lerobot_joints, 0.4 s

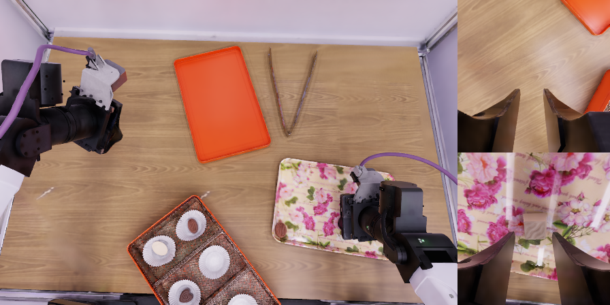R joints 1 71 35 -32 -4 -5, 229 -290 34, 39 7 -92, 14 -99 -2, 46. L joints -6 94 88 -52 12 20, 381 244 197, 50 -28 -82, -49 -87 -1, 29. Camera 171 3 752, 29 1 -96, 3 -100 0
{"right_j1.pos": 1.1, "right_j2.pos": 70.9, "right_j3.pos": 35.2, "right_j4.pos": -31.7, "right_j5.pos": -3.5, "right_j6.pos": -5.1, "right_grip.pos": 53, "left_j1.pos": -6.0, "left_j2.pos": 93.7, "left_j3.pos": 88.2, "left_j4.pos": -52.4, "left_j5.pos": 12.4, "left_j6.pos": 20.2, "left_grip.pos": 34}

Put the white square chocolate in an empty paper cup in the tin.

{"right_j1.pos": 2.0, "right_j2.pos": 72.7, "right_j3.pos": 32.9, "right_j4.pos": -25.7, "right_j5.pos": -1.3, "right_j6.pos": -2.2, "right_grip.pos": 53, "left_j1.pos": -6.0, "left_j2.pos": 93.7, "left_j3.pos": 88.2, "left_j4.pos": -52.4, "left_j5.pos": 12.4, "left_j6.pos": 20.2, "left_grip.pos": 32}
